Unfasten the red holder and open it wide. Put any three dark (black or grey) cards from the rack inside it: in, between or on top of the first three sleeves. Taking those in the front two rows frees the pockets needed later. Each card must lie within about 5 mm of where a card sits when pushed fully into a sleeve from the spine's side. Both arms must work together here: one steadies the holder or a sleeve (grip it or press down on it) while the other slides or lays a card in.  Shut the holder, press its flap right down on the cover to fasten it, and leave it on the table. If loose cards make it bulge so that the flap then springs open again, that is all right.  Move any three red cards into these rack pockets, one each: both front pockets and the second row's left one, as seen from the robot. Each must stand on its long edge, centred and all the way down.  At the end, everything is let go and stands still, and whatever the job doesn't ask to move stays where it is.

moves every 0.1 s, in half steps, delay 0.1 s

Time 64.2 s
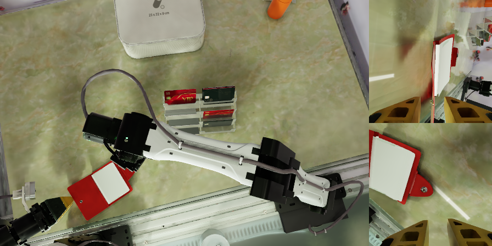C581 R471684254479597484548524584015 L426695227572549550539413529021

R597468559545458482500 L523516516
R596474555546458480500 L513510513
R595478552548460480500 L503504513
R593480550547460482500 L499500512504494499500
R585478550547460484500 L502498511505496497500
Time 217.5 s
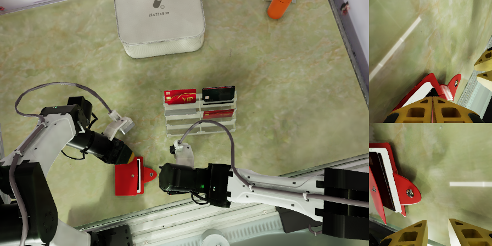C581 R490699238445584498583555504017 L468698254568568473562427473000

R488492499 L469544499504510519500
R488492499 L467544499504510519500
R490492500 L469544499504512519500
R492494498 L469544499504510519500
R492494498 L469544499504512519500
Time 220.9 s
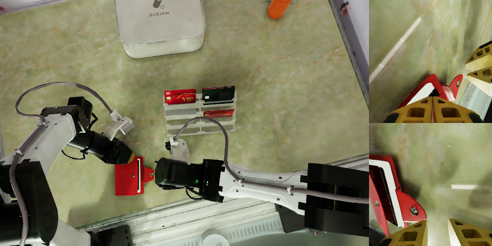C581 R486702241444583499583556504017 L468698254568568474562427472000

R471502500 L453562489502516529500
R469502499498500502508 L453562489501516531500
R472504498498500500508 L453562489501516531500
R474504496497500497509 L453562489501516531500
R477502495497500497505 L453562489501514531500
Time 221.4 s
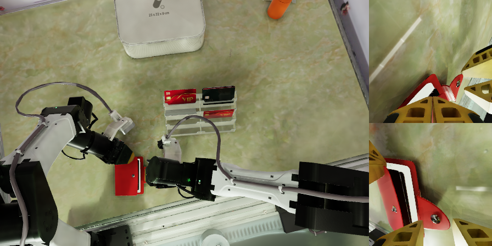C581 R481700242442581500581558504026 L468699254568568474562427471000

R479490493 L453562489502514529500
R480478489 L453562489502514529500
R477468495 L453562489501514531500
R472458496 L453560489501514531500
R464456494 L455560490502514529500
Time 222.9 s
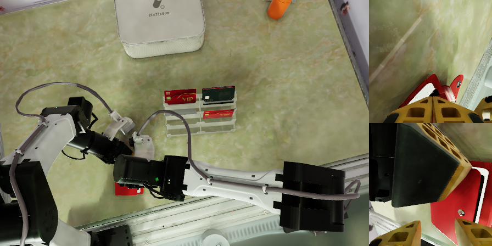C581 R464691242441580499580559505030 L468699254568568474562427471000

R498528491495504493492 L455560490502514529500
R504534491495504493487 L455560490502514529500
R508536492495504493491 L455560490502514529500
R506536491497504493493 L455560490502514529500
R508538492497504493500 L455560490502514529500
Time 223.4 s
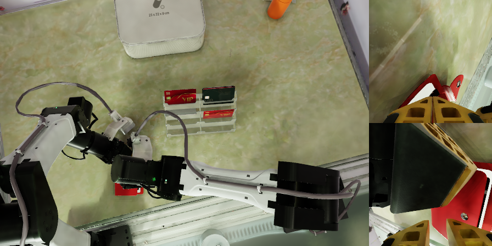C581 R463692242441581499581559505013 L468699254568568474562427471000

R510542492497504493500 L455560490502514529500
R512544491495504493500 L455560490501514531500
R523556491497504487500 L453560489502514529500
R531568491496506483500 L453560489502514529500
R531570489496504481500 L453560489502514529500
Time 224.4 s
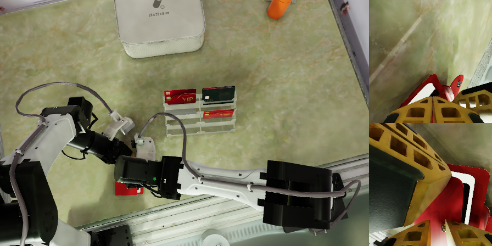C581 R465699242445584498584555505012 L468699254568568474562427471000

R542574485495504476500 L455560490502514529500
R546580486496504474500 L453560489501514531500
R549584484496504472500 L455560490502514529500
R553588483496504470500 L455560490502514529500
R555592484495504468500 L455558490501514531500
R555592484495504468500 L455558490499514531500
R555590484495504468500 L453558489499514531500
R555590484495504468500 L453558491500514529500
R555590484495504468500 L453558491502514529500
R555590484497504469500 L455558492502514529500
R555590484497504469500 L455558492502514529500
R555590484495504468500 L455558492502514529500
R555590484495504468500 L455558492502514529500
R555590484495504468500 L455558492502514529500
R555590484495504468500 L455558490502514529500
R555590484495504468500 L455556490502514529500
R540566487497504479500 L455556490499514531500
R525542489497504487500 L455556490499514531500
R512522491497504495500 L455556490502514529500
R500504492498504502500 L453558491502514529500
R497490493499504504500 L453558491502514529500
R495476495499504506500 L455558492502514529500
R505470495499504506500 L455558492502514529500
R513462497499504506500 L455556492502514529500
R530462496499504506506 L455556490500514529500
R546468496499504504506 L455556490500514529500
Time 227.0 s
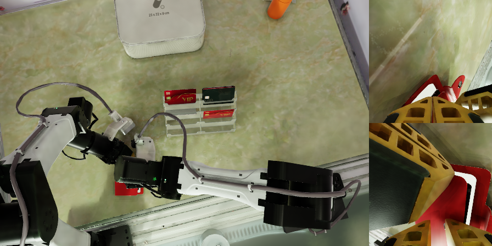C581 R465697242445583498583555505013 L468699254568568474562427471000

R564482498 L455558492502514529500
R569492501 L455558492502514529500
R569496501497504503500 L455558492502514529500
R559492501498504508500 L455558492502514529500
R540486505500504508500 L455558492502514529500
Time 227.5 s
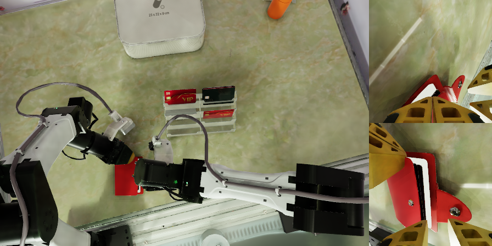C581 R478697240447585498584553505017 L468699254568568474562427471000

R527488506500504508500 L455556490502514529500
R521492507500502508500 L455556490500514529500
R519496506498502508500 L455556490500514529500
R519500506499502506500 L455558490502514529500
R514498503499502506500 L455558492502514529500
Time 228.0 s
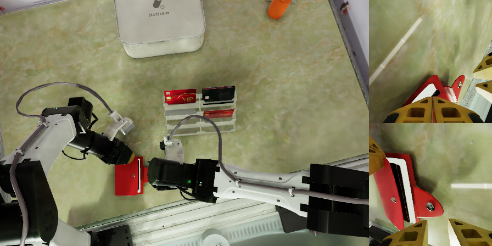C581 R484698241446584499584554504017 L468699254568568474562427471000

R510494502498500508500 L455558492502514529500
R508496502498500508500 L455558490502514529500
R508498502498500508500 L455556490502514529500
R508498500499500506500 L455556490499514531500
R508500500 L455556490499514531500
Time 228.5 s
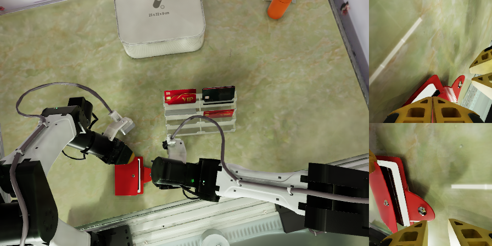C581 R485700241445584499583555503017 L468699254568568474562427471000

R510504500 L453556489502514529500
R510504500 L453558491502514529500
R510504500 L455558492502514529500
R508500500 L455558492502514529500
R508500500 L455558492502514529500
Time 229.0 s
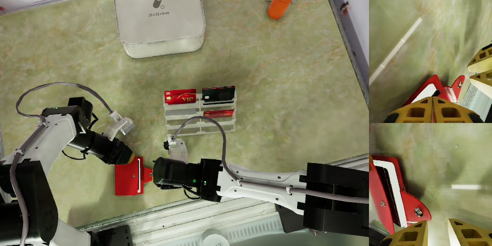C581 R485701241444583499583556504017 L468699254568568474562427471000

R510500500 L455556490502514529500
R510500500 L455556490500514529500
R506498499 L455556490500514529500
R500492500 L455556490502514529500
R498490500 L455558492502514529500
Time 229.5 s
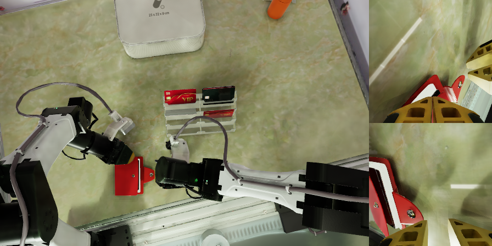C581 R487702241445583499583555503017 L468699254568568474562427471000

R498492500 L455558492502514529500
L455558492502514529500
L455558492502514529500
L455556492502514529500
L455556490500514529500
R498502502500500500509 L455556490500514529500
R494502501500500500509 L455558492502514529500
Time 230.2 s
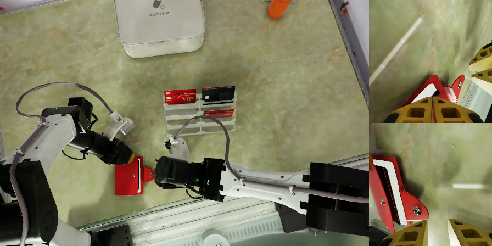C581 R486701241443582499582557503019 L468699254568568474562427471000

R487502501500500500511 L455558492502514529500
R484504500500500500506 L455558492502514529500
R477504501 L455558492502514529500
R473504500 L455558492502514529500
R467506501 L455558490502514529500
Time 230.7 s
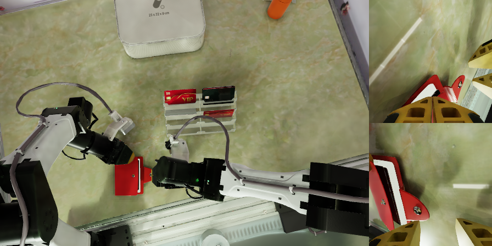C581 R486701241443582499582557503031 L468699254568568474562427471000

R467510501 L455556490500514529500
R467516499 L455556490499514531500
R468516497 L455556490500514529500
R468514495 L455558492502514529500
R468512495 L455558492502514529500
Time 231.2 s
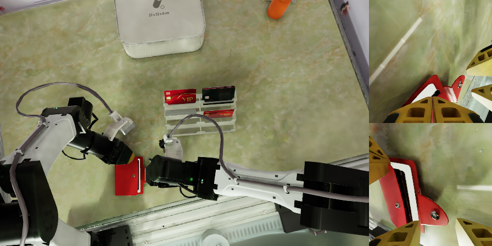C581 R481699242441580499580559503031 L468699254568568474562427471000

R474508496500500492500 L455558492502514529500
R480508496498502489500 L455558492502514529500
R487506495498502489500 L455558492502514529500
R491506494498502489500 L455556492502514529500
R494506492499502487500 L455556490502514529500
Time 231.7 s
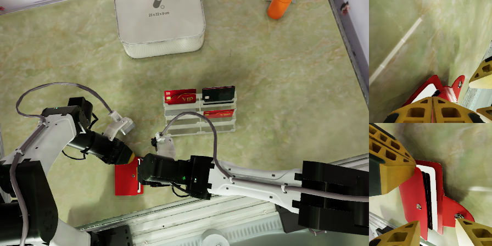C581 R477695243439579499579561504031 L468699254568568474562427471000

R491500494498502489500 L455556490500514529500
R492502492498502489500 L455558490502514529500
R494508492498502489500 L455556492502514529500
R498514491498502489500 L455558492502514529500
R498516491498502491500 L455556490502514529500
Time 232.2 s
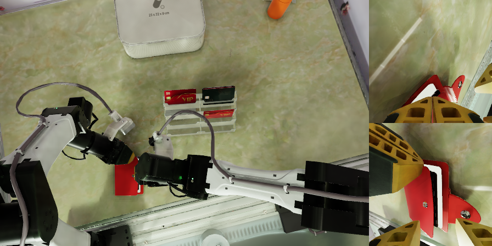C581 R476693243440580499580560504031 L468699254568568474562427471000

R498516491500502492500 L455556490502514529500
R496514491499502494500 L455556490499514531500
R495514493499502494500 L455556490500514529500
R499516496499502494500 L455556490502514529500
R502514500 L453558491502514529500
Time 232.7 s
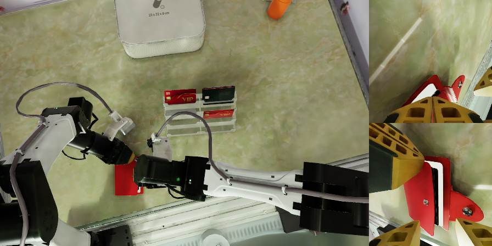C581 R475694242441581498581559504031 L468699254568568474562427471000

R502508502 L455558492502514529500
L455558492502514529500
L455558492502514529500
L455558492502514529500
L455556490502514529500
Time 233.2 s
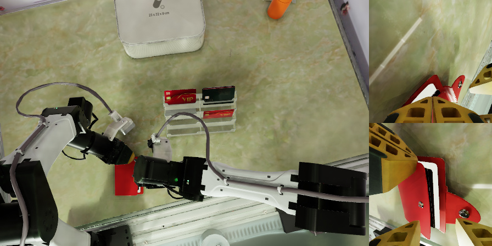C581 R475695242443582499582557503031 L468699254568568474562427471000

L455556490500514529500
L455556490500514529500
L455556490502514529500
R510500500 L455558492502514529500
R522502501 L455558492502514529500
R534502502 L455558492502514529500
R547504502 L455558490502514529500
R544496504 L455556490502514529500
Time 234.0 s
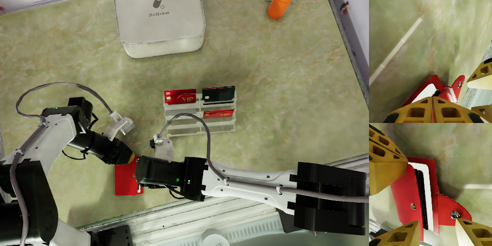C581 R478698241446584499584554503031 L468699254568568474562427471000

R535480508500500510500 L455556490499514531500
R525486506502498511500 L455556490499514531500
R517490506502498511500 L455556490502514529500
R509494506501498513500 L453558491502514529500
R506496508501498513500 L453558491502514529500
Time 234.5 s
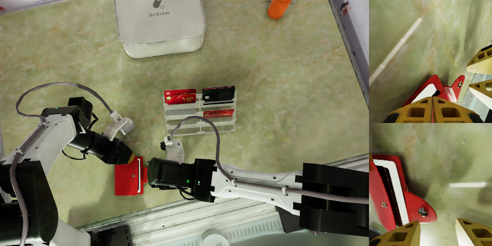C581 R484701240447585498585553502031 L468699254568568474562427471000

R505496507502498511500 L455558492502514529500
R502498509502498511500 L455558492502514529500
R500500508500498508500 L455558490502514529500
R505504507501498506500 L455556490501514531500
R505508507 L455556490499514531500
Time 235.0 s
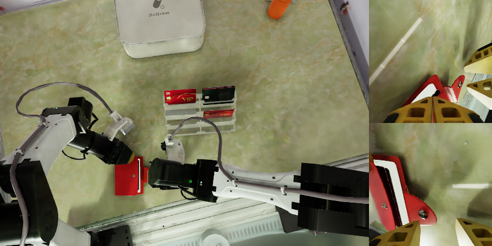C581 R483702240445583499583555503031 L468699254568568474562427471000

R505512505 L455556490499514531500
R505514505 L453556491500514529500
R503514505 L453558491502514529500
R499512506 L453558491502514529500
R493508505 L455558492502514529500
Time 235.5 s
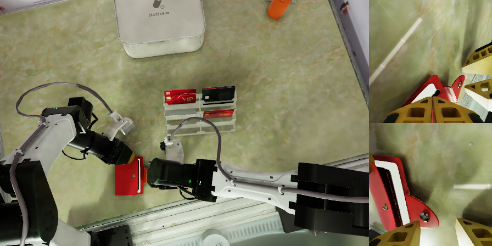C581 R483702241444583499583556503031 L468699254568568474562427471000

R487504505 L455558492502514529500
R485504505 L455558492502514529500
R485504505 L455558492502514529500
R487504505 L455558492502514529500
R488506506 L455556490502514529500
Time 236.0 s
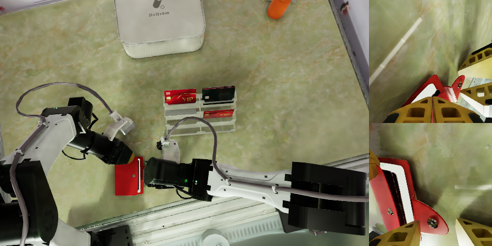C581 R480702241443582499582557503031 L468699254568568474562427471000

R490504506 L455556490499514531500
R495504505 L455556490499514531500
R497504505 L455556490502514529500
R499504506 L453558491502514529500
R499504506 L453558491502514529500
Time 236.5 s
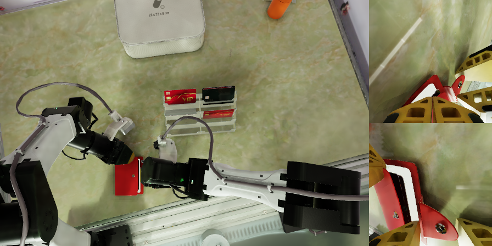C581 R478702241443582499582557503031 L468699254568568474562427471000

R499504506 L455558492502514529500
R499504506 L455558492502514529500
R499504506 L455558492502514529500
R499504504 L455556490502514529500
R498504502 L455556490499514531500
R498504500 L455556490499514531500
R500504498 L455556490502514529500
R502504498 L453558491502514529500
R502504498 L453558491502514529500
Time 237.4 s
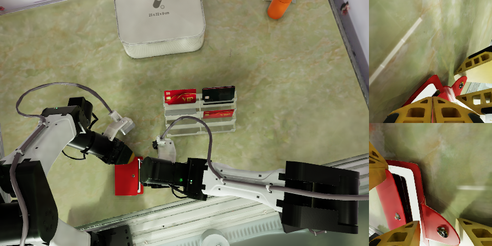C581 R477702241443582499582557503031 L468699254568568474562427471000

R504504499 L455558492502514529500
R502498498 L455558492502514529500
R500492500 L455558492502514529500
R498486500 L455556490502514529500
R496480499 L455556490499514531500
R494470499 L455556490499514531500
R494462499 L455556490502514529500
R490454500 L453558491502514529500
R486446499 L453558491502514529500
R478442499 L455558492502514529500
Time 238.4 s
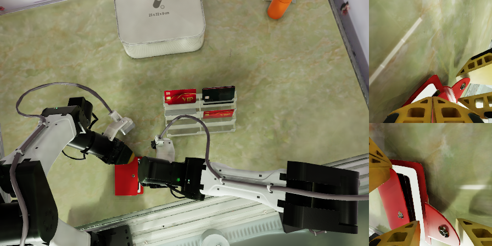C581 R477701241445583499583555503031 L468699254568568474562427471000

R474442498 L455558492502514529500
R471450500 L455558492502514529500
R472460498 L455556490501514531500
R472476496 L455556490500514529500
R473488494 L455556490500514529500
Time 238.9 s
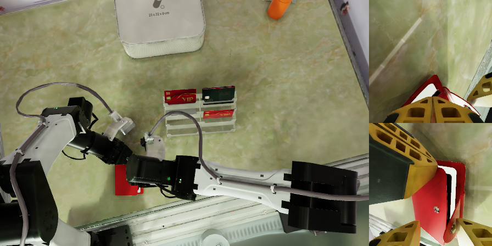C581 R470693243442581499581558503031 L468699254568568474562427471000

R477496491 L453556491502514529500
R478498489 L455558492502514529500
R484496490 L455558492502514529500
R482496490 L455558492502514529500
R482494490 L455558492502514529500
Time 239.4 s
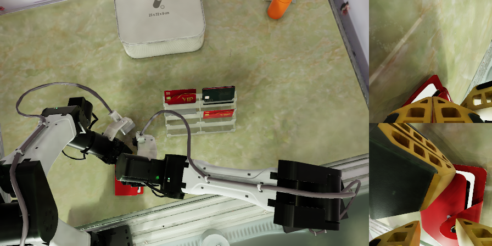C581 R466695243444583499582556503031 L468699254568568474562427471000

R484494488 L455558492502514529500
R490494490500502502491 L455556490502514529500
R494494490500502502491 L455556490500514529500
R496498491500502502486 L455556490499514531500
R498500491499502504491 L455556490502514529500
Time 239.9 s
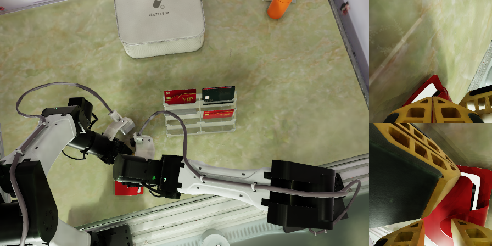C581 R464696243444583499583556504021 L468699254568568474562427471000

R498500491499502504493 L455558492502514529500
R500502492 L455558492502514529500
R504502491 L455556492502514529500
R506504491 L455556492502514529500
R509504490 L455556492502514529500
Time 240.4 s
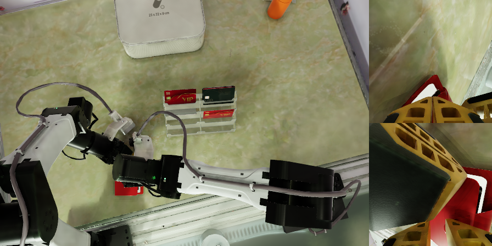C581 R463696243443582499582557504012 L468699254568568474562427471000

R509504490 L455558492502514529500
R508504492 L455556492502514529500
R508502492 L455556492502514529500
R508502492 L455556490502514529500
R508502492 L455556492502514529500
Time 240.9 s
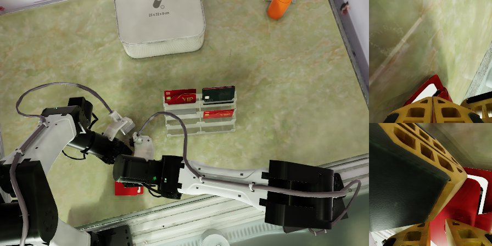C581 R463696243442581499581558504012 L468699254568569474562427471000

R508502492 L455556492502514529500
R510500494 L455556492502514529500
R510500494 L455556492502514529500
R510500494 L455556492502514529500
R512500492 L455556492502514529500
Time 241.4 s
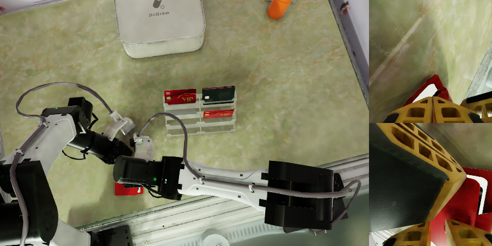C581 R463697243442581500581558503012 L468699254568569474562427471000

R514500491 L455556492502514529500
R512500491 L455556492502514529500
R510500494 L455556492502514529500
R515512497497500493500 L455556492502514529500
R523522497499500487500 L455556492502514529500
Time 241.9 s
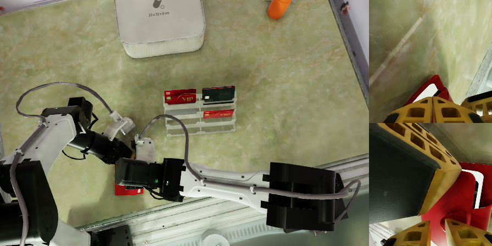C581 R464697241442581500581558503012 L468699254568569474562427471000

R526534496497500485500 L455556492502514529500
R528546494498498483500 L455556492502514529500
R536558494497498477500 L455556492502514529500
R543568493498498475500 L455556492502514529500
R547574492496498470500 L455556492502514529500
R549580491497498469500 L455556492502514529500
R553584492497498467500 L455556492502514529500
R556588490496498464500 L457556492502514529500
R559594491496498464500 L457556492502514529500
R562598489496498462500 L457556492502514529500
R566602490495498460500 L455556492502514529500
R566602490495498460500 L455554492500514529500
R566598490497498460500 L455554492500514529500
R566596490497498460500 L457554492500514527500
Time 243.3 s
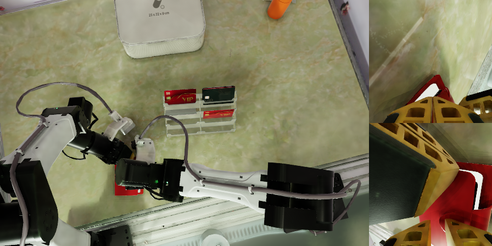C581 R464698241442581500581558503011 L467700254567569474563428470000

R566596490497498460500 L457554492500514527500
R566594490497498460500 L457554492500514527500
R566594490495498460500 L457552492500514527500
R566594490495498460500 L457552492500514527500
R566592490495498460500 L457552492500514527500
R566592490495498460500 L457552492502514527500
R566592490495498460500 L457552492500514527500
R566592490497498460500 L457552492500514527500
R551568493496498470500 L457552492500514527500
R538546496497498479500 L457552492500514527500
R527528498497498485500 L457552492500514527500
R515512499498498491500 L457552492500514527500
R510500500499498496500 L457552492500514527500
R504488501498498500500 L457552492500514527500
R506484501 L457552492500514527500
R506480501 L457552492500514527500
R506476501 L457552492500514527500
R506474501 L457552492502514527500
R503474503 L457552492500514527500
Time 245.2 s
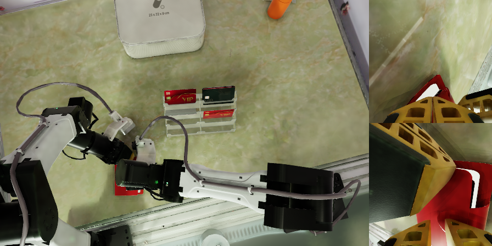C581 R465698241443582500582557503011 L467700254567569474563428470000

R499474504 L457552492500514527500
R497474505 L457552492500514527500
R495474505 L457552492500514527500
R494476507 L457552492500514527500
R490476508501500506500 L457552492500514527500
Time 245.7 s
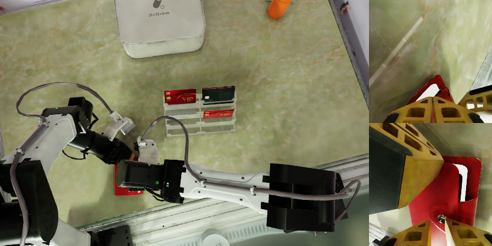C581 R467699240446584498584554503011 L467700254567569474563428470000

R486474509502502509500 L457552492500514527500
R484476509502502509500 L457552492500514527500
R484480509502502509500 L457552492500514527500
R484486509503502507500 L457552492500514527500
R485488505503500507500 L457552492500514527500
